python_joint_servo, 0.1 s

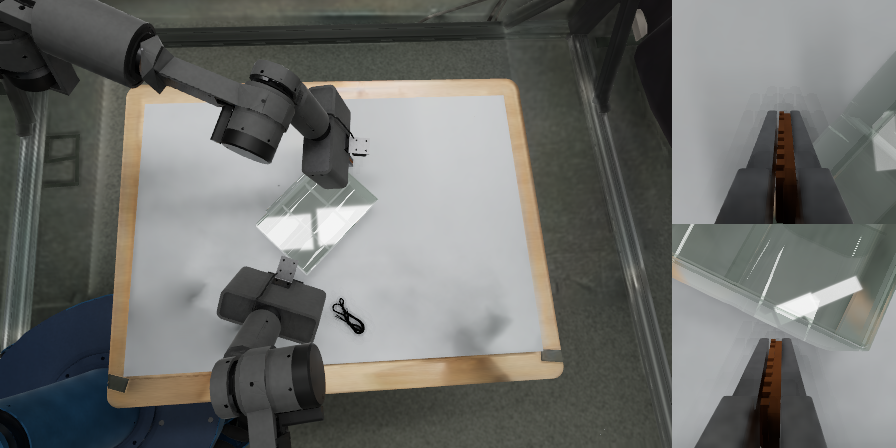R joints -154 -98 62 -123 57 30, 383 48 34, 34 37 -87, 72 -69 -1, 0. L joints -32 84 -51 -70 61 -20, 562 186 38, 34 -12 -93, -49 -87 -6, 0. Camera 389 -33 727, 15 18 -97, 89 -45 5
right.servo_j([-2.691, -1.709, 1.085, -2.153, 0.987, 0.526])
right.gripper.move(0.000)
left.servo_j([-0.557, 1.466, -0.894, -1.221, 1.072, -0.342])
left.gripper.move(0.000)

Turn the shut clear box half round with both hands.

right.servo_j([-2.685, -1.687, 1.102, -2.145, 0.993, 0.523])
left.servo_j([-0.558, 1.431, -0.950, -1.219, 1.096, -0.303])
